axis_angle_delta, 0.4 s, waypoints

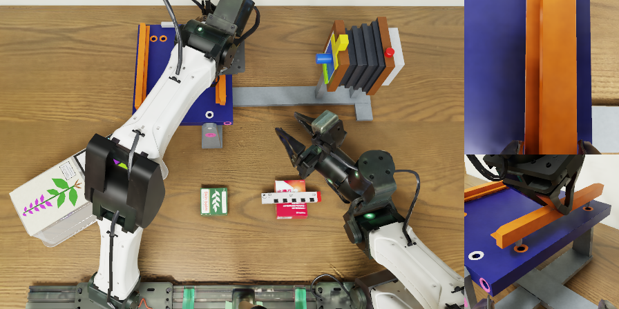R 316 -84 211, 74 66 -9, 67 -74 -1, 43. L 489 52 169, 50 -1 -87, 2 -100 2, 21. Camera 22 31 890, 33 -1 -94, 0 -100 1

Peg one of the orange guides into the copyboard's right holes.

right position: 0.0 0.0 0.0; gripper: 4.4
left position: 0.1 0.0 -1.1; rotation: 0.47 0.88 0.00 1.3; gripper: 0.8
